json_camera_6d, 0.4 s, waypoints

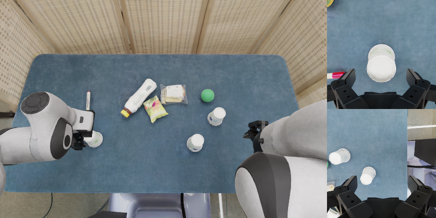R 243 125 535, 0 34 94, -7 94 -34, 85. L -321 103 775, 0 37 93, 0 93 -37, 85. Camera 862, 0 -37 -93
{"right": {"position": [0.243, 0.125, 0.535], "rotation": [0.997, 0.072, -0.022, -0.075, 0.937, -0.341], "gripper": 0.085}, "left": {"position": [-0.321, 0.103, 0.775], "rotation": [1.000, -0.005, -0.003, 0.004, 0.930, -0.367], "gripper": 0.085}}

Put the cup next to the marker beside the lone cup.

{"right": {"position": [0.243, 0.125, 0.535], "rotation": [0.997, 0.072, -0.022, -0.075, 0.937, -0.341], "gripper": 0.085}, "left": {"position": [-0.320, 0.110, 0.790], "rotation": [1.000, 0.006, -0.007, -0.009, 0.929, -0.371], "gripper": 0.085}}
